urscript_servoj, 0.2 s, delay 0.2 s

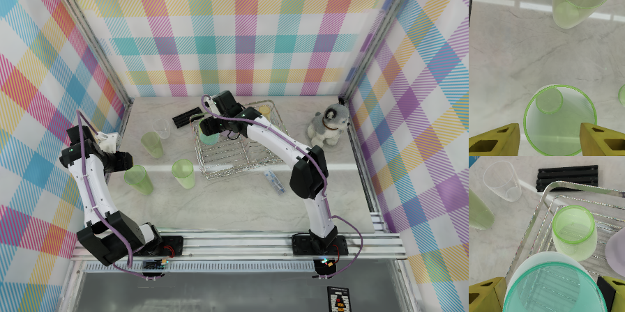R joints 43 120 116 -39 -4 12, 418 95 218, 48 53 -70, 60 -78 -19, 60. L joints 31 71 71 -68 14 21, 249 409 212, 42 -3 -91, 11 -99 8, 39. Camera -161 -1 960, 50 1 -86, 0 -100 -1
servoj([0.7563, 2.1029, 2.0163, -0.6759, -0.0620, 0.2021]) # right
rq_move(90) # right
servoj([0.5410, 1.2372, 1.2378, -1.1948, 0.2522, 0.3722]) # left
rq_move(148) # left

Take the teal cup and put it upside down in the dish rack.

servoj([0.7808, 2.3211, 2.4038, -0.9663, -0.0038, -0.0052]) # right
rq_move(200) # right
servoj([0.5651, 1.2639, 1.1836, -1.2061, 0.2057, 0.4885]) # left
rq_move(146) # left
